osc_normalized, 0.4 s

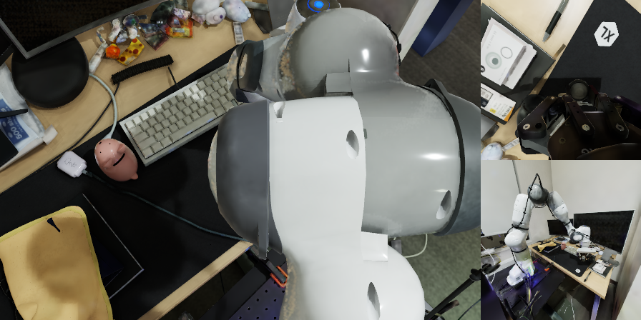R 371 -402 54, 2 0 -100, -41 91 -1, 37. Camera 125 12 936, 25 -25 -93, -71 -71 0

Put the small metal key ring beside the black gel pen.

[-0.253, -0.273, 0.012, -0.005, 0.002, -0.104, 1.00]
